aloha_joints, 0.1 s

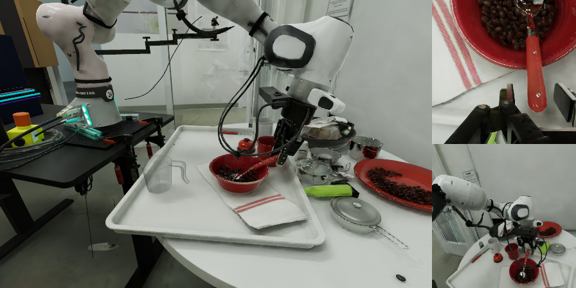R joints -3 58 -8 -70 2 113 -24, 672 -121 86, -26 -7 -96, -27 96 1, 43. Camera 636 -673 362, -22 89 -41, 97 25 0
[-0.051, 1.012, -0.139, -1.226, 0.027, 1.966, -0.412, 0.52]

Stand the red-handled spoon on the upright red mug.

[-0.051, 1.007, -0.138, -1.241, 0.029, 1.973, -0.403, 0.03]
